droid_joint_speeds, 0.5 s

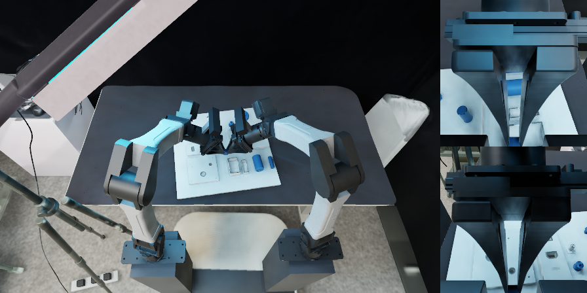R joints 21 102 68 -27 -55 -56, 320 -3 106, -3 86 -51, 100 3 0, 9. L joints -18 99 65 -29 53 56, 321 27 106, 3 -84 -54, -100 -3 0, 9. Camera -194 41 917, 55 -1 -84, -2 -100 0

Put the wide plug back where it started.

[0.00, 0.01, 0.00, 0.01, 0.00, -0.01, 1.00, 0.05, -0.03, 0.01, -0.03, 0.01, 0.02, 0.54]
